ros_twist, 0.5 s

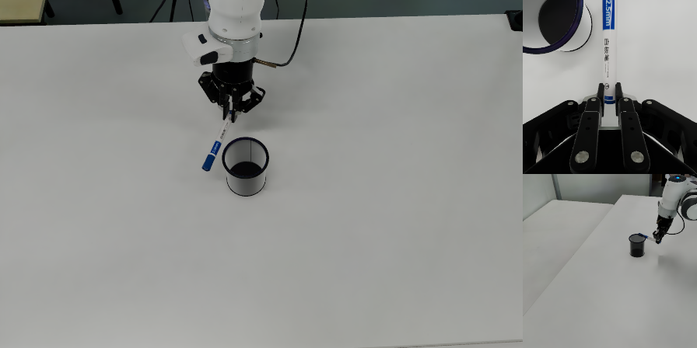R 565 49 84, 19 -7 -98, -31 -95 1, 15. Camera 1066 116 852, -43 0 -90, -3 100 2

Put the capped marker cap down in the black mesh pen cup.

twist: {linear: {x: 0.024, y: -0.003, z: 0.082}, angular: {x: -0.20, y: 0.28, z: 0.48}}
gripper: {position: 0.000}
